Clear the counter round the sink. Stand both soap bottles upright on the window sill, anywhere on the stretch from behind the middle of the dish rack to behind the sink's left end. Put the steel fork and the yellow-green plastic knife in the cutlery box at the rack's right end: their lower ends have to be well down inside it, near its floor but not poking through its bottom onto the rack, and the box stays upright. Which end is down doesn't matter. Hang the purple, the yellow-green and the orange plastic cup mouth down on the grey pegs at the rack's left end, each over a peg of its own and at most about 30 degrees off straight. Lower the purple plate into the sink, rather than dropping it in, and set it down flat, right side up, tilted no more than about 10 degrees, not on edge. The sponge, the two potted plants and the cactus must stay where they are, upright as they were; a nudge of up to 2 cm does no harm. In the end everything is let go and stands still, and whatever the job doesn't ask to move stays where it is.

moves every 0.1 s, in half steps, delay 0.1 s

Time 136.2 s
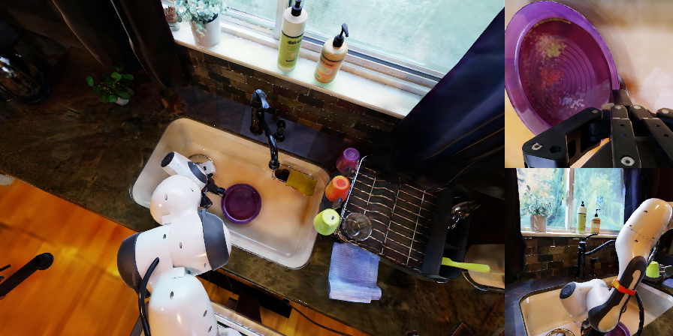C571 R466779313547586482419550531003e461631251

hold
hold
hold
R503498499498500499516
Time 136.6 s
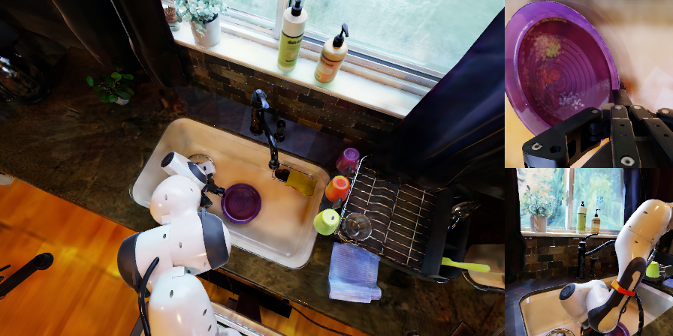C571 R466780313547586482419550531003e461632251

R504498498498500499516
R504498498500500500514
R501498498
R491472503500500500540
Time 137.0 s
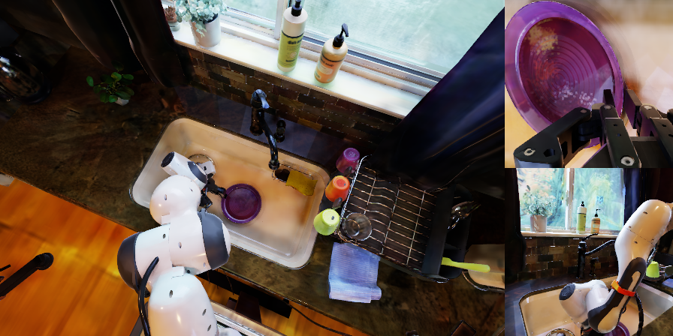C571 R467780313548586482420551531019e461631251

R479446505500500500540
R476410503497502501540
R484396499497502501540
R497386498499500502540
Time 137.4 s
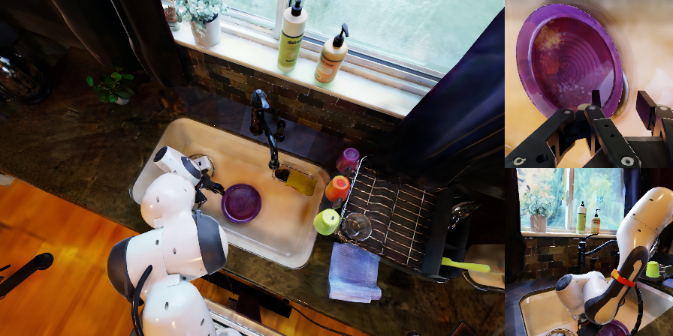C571 R463767315548586482420551531046e461624248

R496386495499500502539
R497386491499500502529
R496386495497500501519
R496386495497500501509
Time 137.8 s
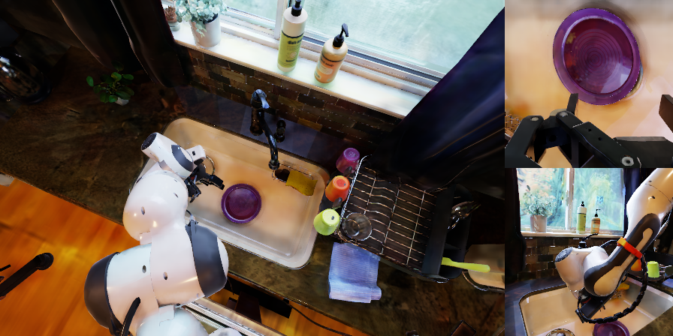C571 R463744315547586482420551531086e462609241

R496386495
R496388495
R499388494
R499402494
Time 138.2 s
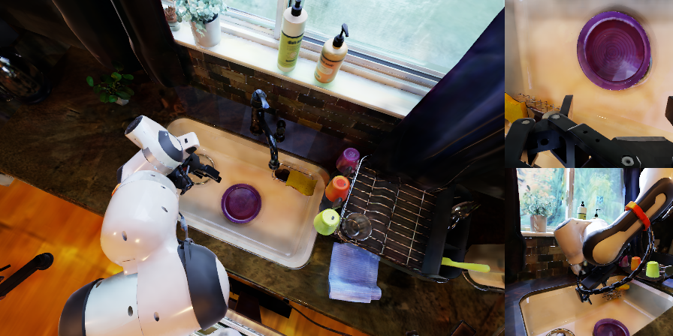C571 R462720316548586481420551531091e464598233

R498414496
R498458496
R498490496
R498508496
